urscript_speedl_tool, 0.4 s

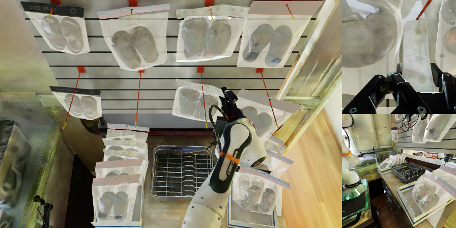R 230 849 739, -28 -1 96, 2 -100 0, 46. Camera 1504, 0 80 59, 100 0 0

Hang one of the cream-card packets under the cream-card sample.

speedl(in_tool([-0.003, 0.001, 0.002, 0.00, 0.00, 0.00]), a=5)
rq_move(43)
